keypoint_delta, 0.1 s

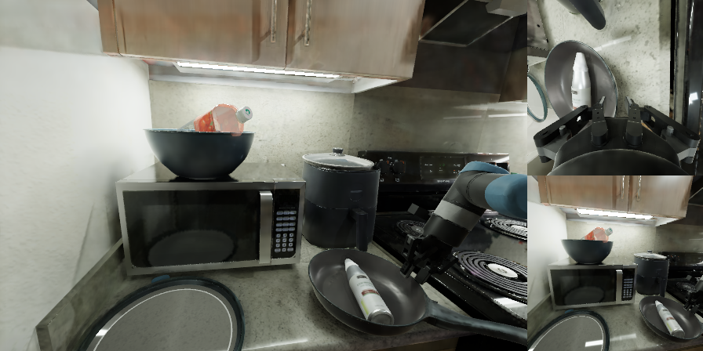R 395 345 471, -40 92 -1, 92 40 3, 38. Camera 417, 1 22 98, 100 -3 0

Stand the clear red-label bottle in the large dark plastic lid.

R481418484477488513514506529
